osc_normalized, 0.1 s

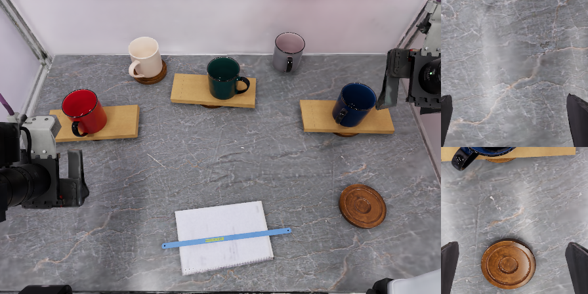R 375 -367 230, 54 -2 -84, -7 -100 -2, 84. L 218 309 162, 55 2 -84, 0 -100 -2, 84. Camera 1 -5 718, 49 0 -87, 0 -100 -1

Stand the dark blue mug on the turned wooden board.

[0.004, 0.002, 0.003, 0.003, -0.005, -0.001, -1.00, 0.000, 0.000, 0.000, 0.000, 0.000, 0.000, -1.00]
